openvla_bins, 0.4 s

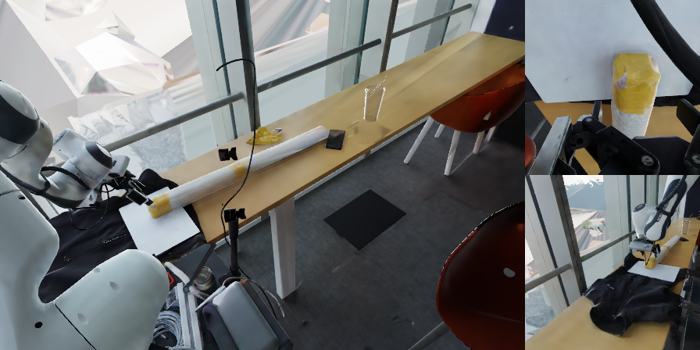R -403 75 1104, 42 51 75, -53 -53 66, 86. Camera 863, -7 -75 -66

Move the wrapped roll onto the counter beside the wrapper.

134 138 143 128 128 128 249
